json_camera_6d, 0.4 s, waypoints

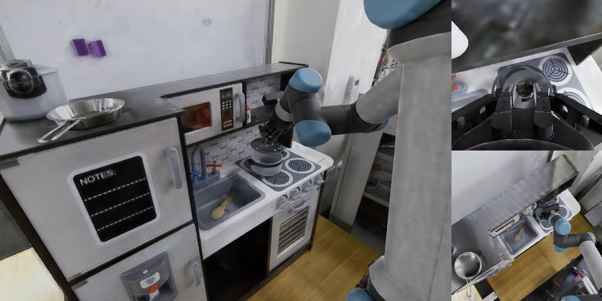R 161 -47 834, -16 46 87, 94 -21 28, 29. Camera 514, -5 -88 -48
{"arm": {"position": [0.161, -0.047, 0.834], "rotation": [-0.312, -0.865, 0.394, 0.936, -0.209, 0.282], "gripper": 0.029}}

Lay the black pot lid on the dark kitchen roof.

{"arm": {"position": [0.204, -0.093, 0.731], "rotation": [-0.346, -0.854, 0.389, 0.931, -0.262, 0.252], "gripper": 0.000}}
